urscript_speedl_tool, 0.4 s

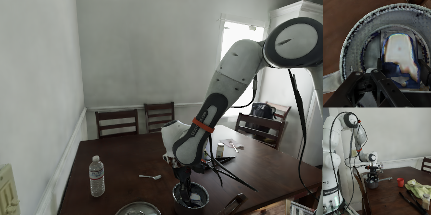R 136 527 579, 29 95 -6, -23 0 -97, 55. Camera 590, 1 22 98, 100 -3 0

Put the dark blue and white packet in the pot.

speedl(in_tool([-0.001, 0.001, 0.004, 0.00, 0.00, 0.00]), a=5)
rq_move(195)
